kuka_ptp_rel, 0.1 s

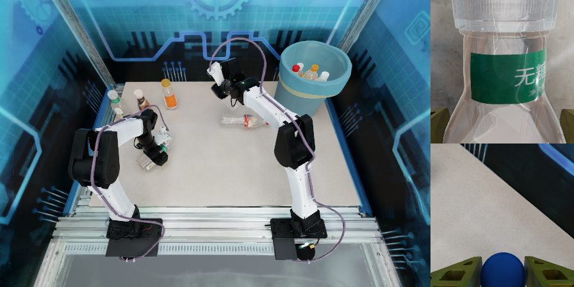R joints 29 128 117 -28 5 -19, 550 -15 199, 72 31 -63, 58 -76 30, 30. L joints -6 104 62 -48 0 35, 301 276 24, -2 2 -100, -66 -75 0, 85. Camera -116 0 852, 50 0 -86, 0 -100 -1

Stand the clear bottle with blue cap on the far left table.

R: PTP_REL {A1 -0.61, A2 1.95, A3 1.79, A4 1.51, A5 -0.84, A6 2.67}
R: GRIP(0.0)
L: GRIP(84.9)
